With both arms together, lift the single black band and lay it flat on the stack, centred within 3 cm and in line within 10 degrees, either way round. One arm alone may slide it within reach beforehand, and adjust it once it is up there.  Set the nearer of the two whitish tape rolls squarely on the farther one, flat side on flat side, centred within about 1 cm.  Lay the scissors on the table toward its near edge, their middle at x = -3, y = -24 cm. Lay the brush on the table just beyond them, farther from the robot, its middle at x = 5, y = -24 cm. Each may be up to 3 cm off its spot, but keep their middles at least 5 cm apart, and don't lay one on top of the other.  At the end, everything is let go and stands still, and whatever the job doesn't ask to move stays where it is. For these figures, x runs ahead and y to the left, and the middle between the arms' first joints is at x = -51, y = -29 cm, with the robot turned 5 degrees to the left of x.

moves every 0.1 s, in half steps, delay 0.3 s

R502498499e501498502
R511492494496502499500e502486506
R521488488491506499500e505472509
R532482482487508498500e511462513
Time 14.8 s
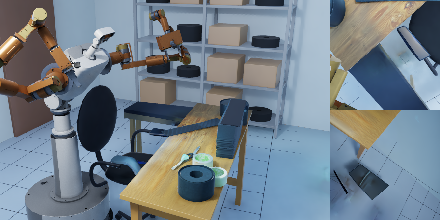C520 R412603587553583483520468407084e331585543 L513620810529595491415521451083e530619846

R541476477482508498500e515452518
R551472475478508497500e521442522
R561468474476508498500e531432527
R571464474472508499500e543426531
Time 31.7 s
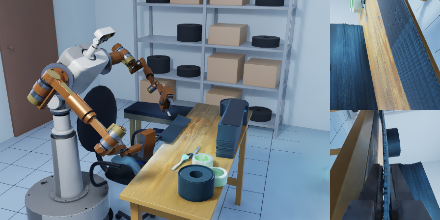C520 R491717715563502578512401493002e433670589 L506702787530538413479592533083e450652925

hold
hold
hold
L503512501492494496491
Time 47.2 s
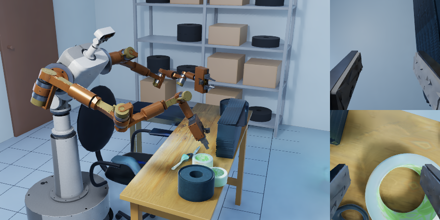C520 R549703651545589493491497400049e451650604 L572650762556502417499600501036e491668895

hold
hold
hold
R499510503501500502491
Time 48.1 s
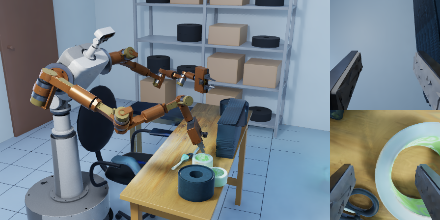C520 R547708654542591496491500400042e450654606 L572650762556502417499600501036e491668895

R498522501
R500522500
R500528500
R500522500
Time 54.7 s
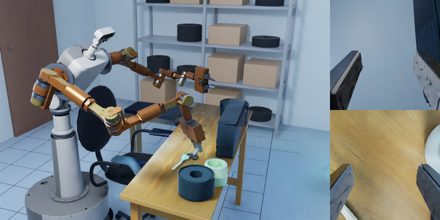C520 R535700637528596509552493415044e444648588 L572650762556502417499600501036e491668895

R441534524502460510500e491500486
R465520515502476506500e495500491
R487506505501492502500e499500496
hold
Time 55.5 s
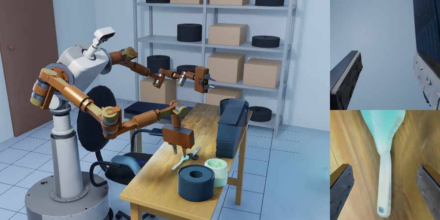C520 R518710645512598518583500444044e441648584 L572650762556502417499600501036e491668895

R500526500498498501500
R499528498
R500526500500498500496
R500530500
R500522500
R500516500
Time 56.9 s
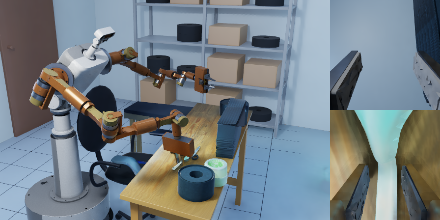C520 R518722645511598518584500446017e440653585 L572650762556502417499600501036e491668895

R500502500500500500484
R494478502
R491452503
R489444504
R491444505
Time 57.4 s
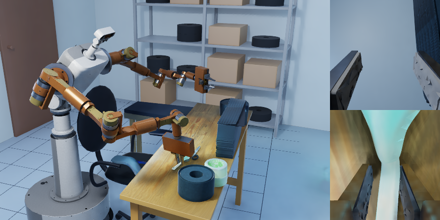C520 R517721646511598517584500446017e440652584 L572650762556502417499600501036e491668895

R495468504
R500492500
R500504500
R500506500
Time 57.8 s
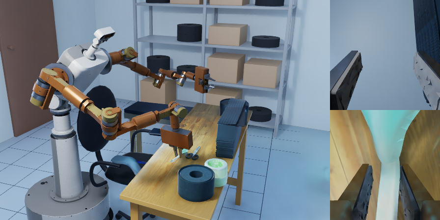C520 R516711647512598517585499447017e441649583 L572650762556502417499600501036e491668895

R500500500
R500500500
hold
hold
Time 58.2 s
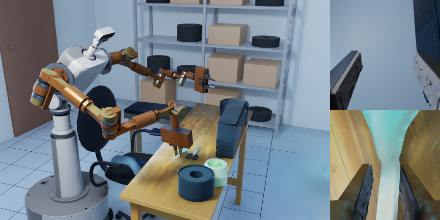C520 R515711647511598517584500447017e442649584 L572650762556502417499600501036e491668895

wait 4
R508504523500496500490e511502517
R522514579502488499490e534508564
R533522643502478499490e553510617
R527522680500472500490e558506649
R514518669500472500490e545500643
R504510618500480500490e525498599
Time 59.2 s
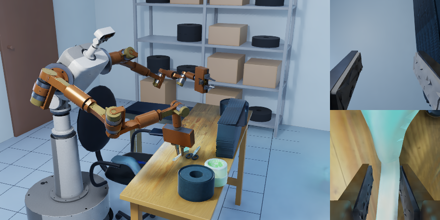C520 R520715661510598519589500454017e446650595 L572650762556502417499600501036e491668895

R499504551500492500490e510498545
R499500509
hold
hold
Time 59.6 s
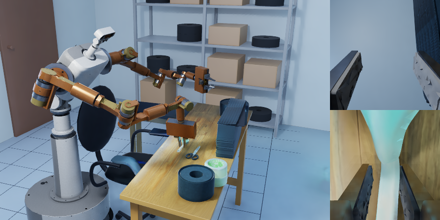C520 R522717686507598520594500467017e453650615 L572650762556502417499600501036e491668895

hold
R500506500
R502514499
R502516499
R500516500
R499516503
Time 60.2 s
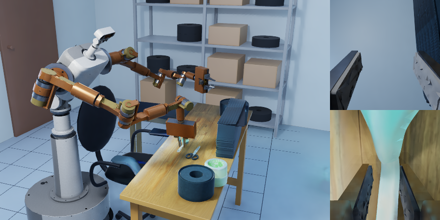C520 R522718686508598520594500466017e453651616 L572650762556502417499600501036e491668895

R500516500
R500510500498500501518
R500504500498500501518
R500500500500500500510
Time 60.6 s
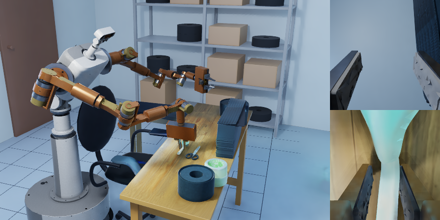C520 R522721686508598520594500466017e453652616 L572650762556502417499600501036e491668895

hold
hold
hold
R498474501
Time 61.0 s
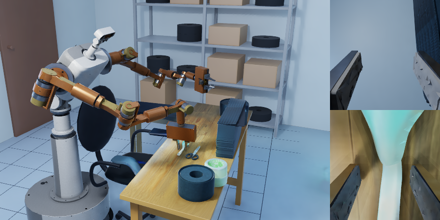C520 R522722686507598519594500466034e453651617 L572650762556502417499600501036e491668895

R499448498
R499434492500500500511
R497430486500500500511
R498458490
R501488496
hold
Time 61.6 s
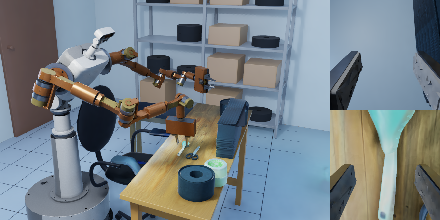C520 R521712685507598519594500467043e454648615 L572650762556502417499600501036e491668895

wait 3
R512500498502500499500e501502504
R544498493509500497500e502502510
R573500484515502495500e504504518
R582506474517502494500e504504522
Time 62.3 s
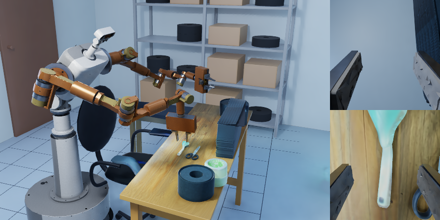C520 R522708684507598519594500467045e454646614 L572650762556502417499600501036e491668895

R569512473515502495500e503504520
R542512481510502498500e503502514
R515506495e500500506
hold
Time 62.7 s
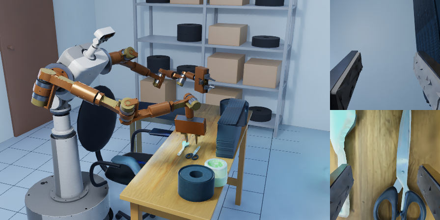C520 R538709678512595530594499466045e455647617 L572650762556502417499600501036e491668895

hold
hold
hold
R500510500
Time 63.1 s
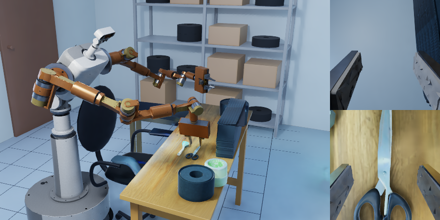C520 R539710677512594532594500465045e455647619 L572650762556502417499600501036e491668895

R500526500
R498528501
R497528499499500498495
R500530500499500498495
R500522500
R498516501
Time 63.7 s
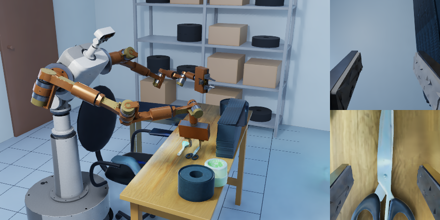C520 R539715678512594532594500466042e455649619 L572650762556502417499600501036e491668895

R498516501
R501520502
R501524502
R501516502500500500460
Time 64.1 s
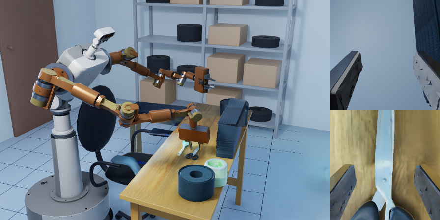C520 R539719678513594532594499465041e454651620 L572650762556502417499600501036e491668895

R501508502500500500460
R503502501500500500479
R500502500500500500487
R499502498500500500487
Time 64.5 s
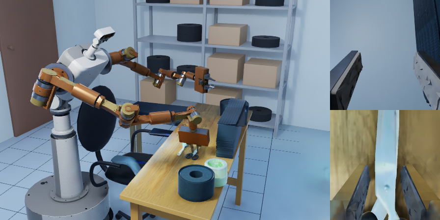C520 R540722678513594532594499465014e454652621 L572650762556502417499600501036e491668895

R499500498500500500487
R494478502
R491454503
R491444503
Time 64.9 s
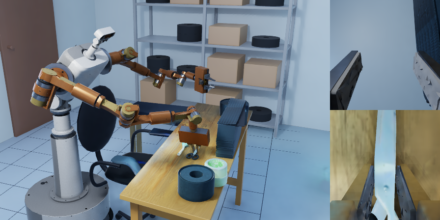C520 R540722679513594532594499466014e454652620 L572650762556502417499600501036e491668895

R491444505
R494468502
R498490501
R500502500
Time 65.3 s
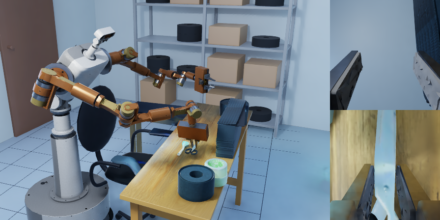C520 R538712680512594532594499466014e454650618 L572650762556502417499600501036e491668895

R501504502
R500500500
R500500500
hold
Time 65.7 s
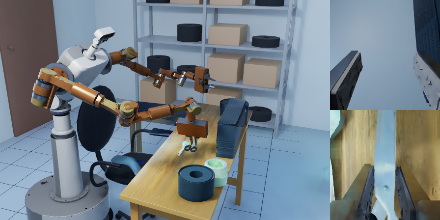C520 R537711679513594532594499466014e454649617 L572650762556502417499600501036e491668895

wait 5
R498498505e499500496
R487490517499502496490e497498486
R470486534497502492490e494496470
R447490549499500492490e492494460
R420500555e490492455
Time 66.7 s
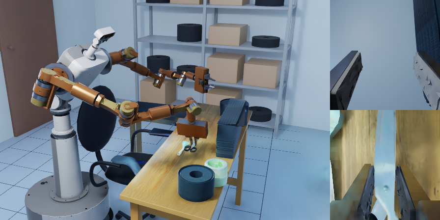C520 R536711681514594531594498465014e454649615 L572650762556502417499600501036e491668895

R393512551501496502490e489490453
R383522542500496506490e489490457
R393526528500498506490e492492465
R429518515499498504490e494496477
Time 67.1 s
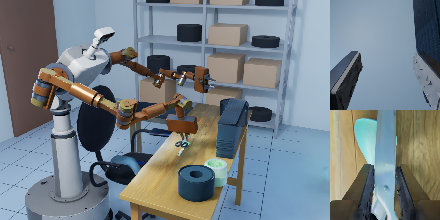C520 R520711693516594532594496465014e452648608 L572650762556502417499600501036e491668895

R472506504e497498491
R496500501
hold
hold
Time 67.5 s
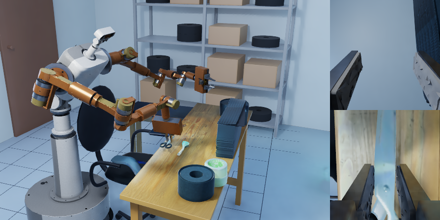C520 R504715697512594531594499466014e451647603 L572650762556502417499600501036e491668895

hold
R500506500
R500514500
R500518500
R500518500
R499518498
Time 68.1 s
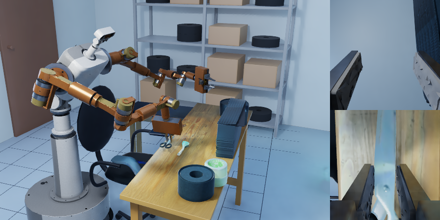C520 R504716697512594532594499466014e451647603 L572650762556502417499600501036e491668895

R499518498502498499490
R500518500
R498518501
R498510501500500500521
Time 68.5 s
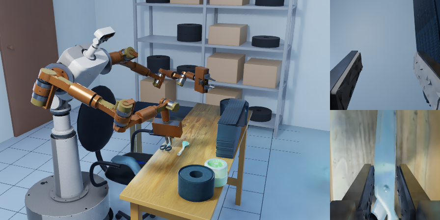C520 R504719697512594532594499466014e450649603 L572650762556502417499600501036e491668895

R500504500500500500521
R500502500500500500511
hold
hold
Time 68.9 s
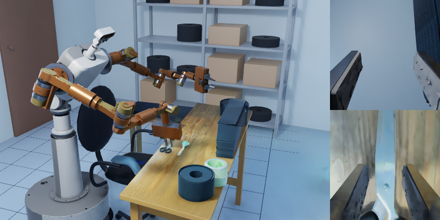C520 R504722697512594533594500467034e449651602 L572650762556502417499600501036e491668895

hold
R500472500
R499446498
R497420486500500500506
R494406477500500500506
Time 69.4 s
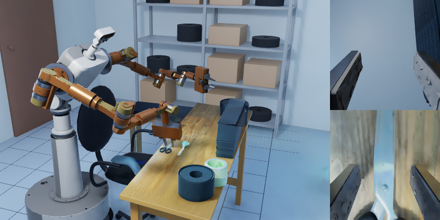C520 R504721696512594532594499467034e450649602 L572650762556502417499600501036e491668895

R495410474500500500507
R494420477500500500505
R497456486
R501486496
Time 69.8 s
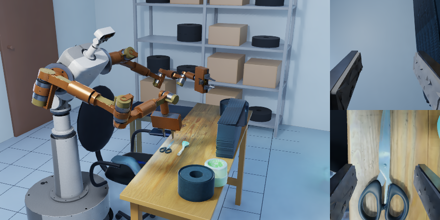C520 R503705693512594532594499467042e451642599 L572650762556502417499600501036e491668895

R500500500
hold
hold
hold
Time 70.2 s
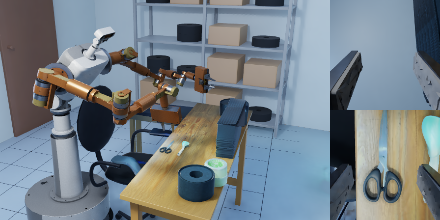C520 R503696691512594533594499467045e451637596 L572650762556502417499600501036e491668895

hold
hold
hold
hold
